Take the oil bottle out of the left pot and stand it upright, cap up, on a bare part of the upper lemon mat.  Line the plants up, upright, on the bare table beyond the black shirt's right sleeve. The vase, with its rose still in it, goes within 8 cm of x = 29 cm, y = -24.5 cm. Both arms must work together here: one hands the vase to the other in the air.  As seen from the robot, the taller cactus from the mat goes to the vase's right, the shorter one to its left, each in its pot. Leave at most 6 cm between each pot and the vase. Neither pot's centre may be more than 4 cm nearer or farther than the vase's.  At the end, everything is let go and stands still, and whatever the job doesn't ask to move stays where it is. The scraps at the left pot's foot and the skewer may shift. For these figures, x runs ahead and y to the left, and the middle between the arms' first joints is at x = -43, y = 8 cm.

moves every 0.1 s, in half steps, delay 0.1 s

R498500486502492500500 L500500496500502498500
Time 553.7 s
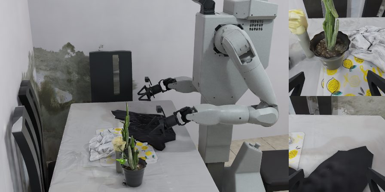C520 R490691764408538492491498600089e648678775 L505691636408537486486504599089e662677662

R497504475506484501500 L503506492498502496500
R491504449514466503495 L504506484497504494500
R487504432519454506495 L502506478493508491500
R484504424521448506491 L501506468491512489493
R487504454518466504494 L503504476495508491493
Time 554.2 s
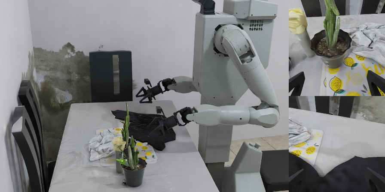C520 R489691751412538471466491593083e644678786 L505692634409540489491506599088e662677658

R485502452517464506500 L503504474493508489500
R490502465512474503500 L503506486497506492500
R490506443514460503495 L501506474493512489494
R479502435521452508495 L503506458490516485494
R479504413523442509492 L504508444484520480490
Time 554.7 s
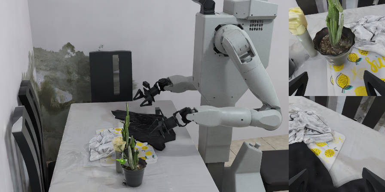C520 R488692735424540449438479576075e631678802 L505692630412546496501511599078e661676646

R474496457517466508495 L503504458487512487494
R474494463515470508500 L502508464489512487500
R485502468512474503500 L502510484497508490500
R489506449512466503494 L503510468492512485494
R479496472511476507494 L503504472493508489494
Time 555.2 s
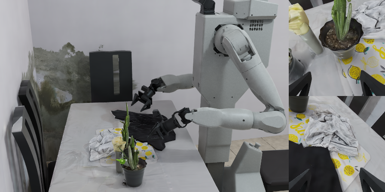C520 R487693719444545430417469547068e610677812 L506693622417555502515518597068e659673629

R478498461513470505500 L502506462491512487500
R482498466512474505500 L501506472493506491500
R483502456512470505495 L504510464491512487494
R480498464512474505495 L503506472493508489494e494476445
R478498457512470505500 L502506460489512487500e486462420
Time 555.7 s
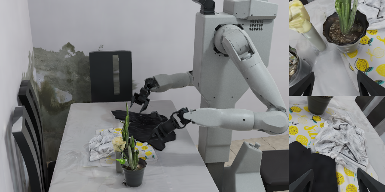C520 R486693707461550422409463521060e594676814 L506693616422562507526521594059e656669616

R478496463512474505500 L501504470491506491500
R478498457512470505495 L504506462491512487493
R480496462510472505495 L503506472493508489493
R477496453511470507500 L504506462490512485500
R478494457509474507500 L501502470493506491500
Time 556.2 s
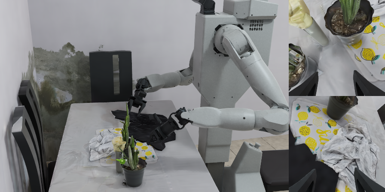C520 R484694697482557420409460492054e576674811 L506694610428569511537524590050e654662602

R480494448512470505494 L502504462491510487495
R481494456510474505494 L501504472493506491495
R478496447512468505500 L502506464489512487500
R481494456510472505500 L503504474493508491500
R478494445512468505495 L502504466491510489494
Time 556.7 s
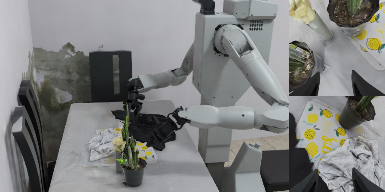C520 R483695685501565424416460464048e559671802 L506694604435575513546526585045e650655591

R481492454508474505495 L501504476495506493494
R478492441510468505500 L501506468493510491500e483454450
R481494456508474505500 L500502478494506495500e488464462
R480498442512468505495 L501500474493510493500
R483492452508474505495 L502502484494506495500
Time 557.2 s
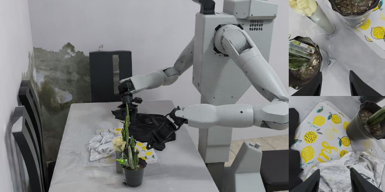C520 R481696673519572433430462439042e544666789 L506694598441580513553526580039e647647582

R481494438512466505500 L502506478495508491500
R485490452508474503500 L501504486497506494500
R480496440514466503495 L500504480495508493494
R482490420515452506495 L499500476492510495494
R481494415515452506494 L498498478492510495494
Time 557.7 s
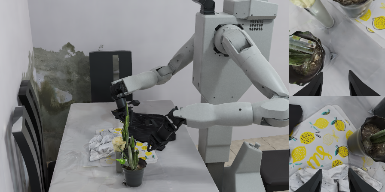C520 R479697662534579449452468418035e532659772 L507695594447584514559525576035e644642577

R481482411512458505500e441424379 L498500478494508495500
R487482434508470505500e453432414 L499502488496506496500
R486486460506480505500e466446446 L499504490
R486490484502492502500 L499502494
R485500504 L499502494
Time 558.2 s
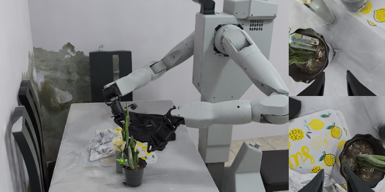C520 R478694646543584467479474406031e521646750 L507695591450586514564525573031e642637573

R495506508 L500502498
R497506506
R497504506
R498504504
R498502504
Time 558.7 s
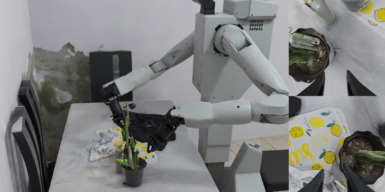C520 R476694646543584467479474406031e520645749 L507695591450586514564526573031e641637573

hold
hold
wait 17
R503508494 L492506499
R505514488 L486512499500502500500
R511532475 L468528497
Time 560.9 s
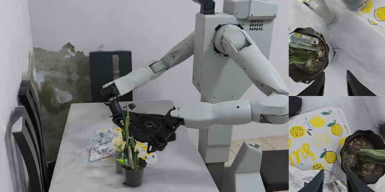C520 R476695647543584467478474406031e520645749 L507697591451586514565525572031e640637573

R518546464e501492468 L453534491500504502500
R528550461e503494470 L450536495
R525540471 L454530495
R514524479 L466526500
R514524485 L477530504
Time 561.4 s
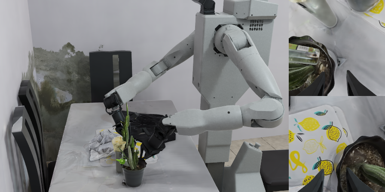C520 R480705641543584467478474406031e522645744 L498706591451586515566526570031e632642574

R513522491 L485518504
R509518495 L488510501
R507508493500498500468 L492502501500500500469
R505500492500498500468 L494498499500500500470
R502500496502498500483e494492497 L500498504500500500484
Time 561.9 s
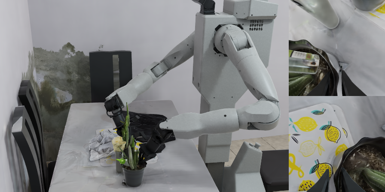C520 R482709639543584466478473406012e523646743 L495710591451586514566526570012e629645575

R502502502502498500493e494492501 L500500504500500500493
R502504502502500500493 L500502502500500500493
R502502502500500500493 L500502502502500500493
R504502500
R502504500
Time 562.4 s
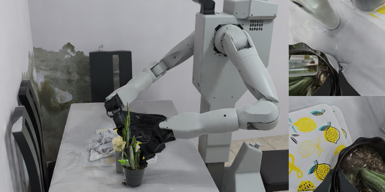C520 R482708639543584467478474406007e522645743 L495710591451586514566526570008e629645575

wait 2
R504490504 L500486502
R505478511 L500474502
R511444531500502500493 L512450521500510500493
R509410547498508500493 L522426539498520500493
R499390566494516501493 L535412568496538504493
